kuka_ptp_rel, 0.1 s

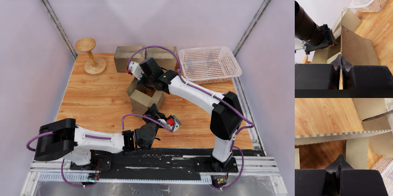R joints 46 109 93 -28 7 -26, 381 35 178, 58 43 -69, 80 -46 39, 0. L joints -80 85 37 43 -57 49, 217 -5 216, 93 -37 -5, -27 -55 -79, 2. Camera -117 14 859, 51 2 -86, 2 -100 -2

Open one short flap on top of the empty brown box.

R: PTP_REL {A1 -0.73, A2 0.52, A3 2.48, A4 -2.65, A5 -1.31, A6 -0.04}
L: GRIP(0.0)
